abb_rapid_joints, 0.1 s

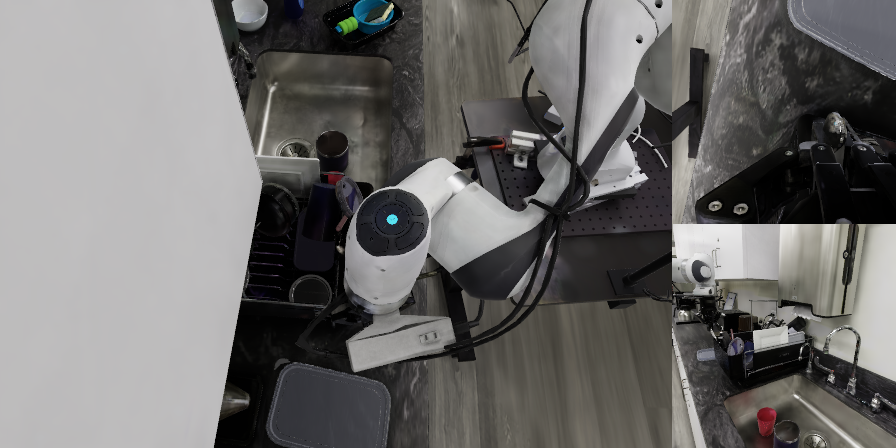R joints 28 24 9 -101 -5 125 119, 532 379 204, 0 0 -100, 99 15 0, 10. Camera 598 572 926, -3 -46 -89, -100 7 0
MoveAbsJ [27.6,23.8,8.8,-101.1,-4.6,124.7,118.7], vmax, fine, tool0;
g_MoveTo 9.6;

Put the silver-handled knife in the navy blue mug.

MoveAbsJ [27.9,23.7,8.9,-100.4,-4.5,123.5,119.0], vmax, fine, tool0;
g_MoveTo 0.2;
